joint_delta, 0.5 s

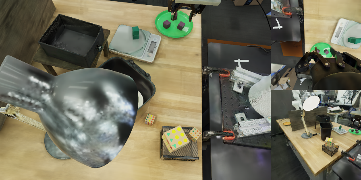R joints -24 5 -17 -150 4 155 41, 324 -289 126, 0 0 -100, 100 5 0, 60. Camera 439 331 691, 4 -44 -90, -99 -13 2

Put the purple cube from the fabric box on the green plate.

R521433502447445487578499
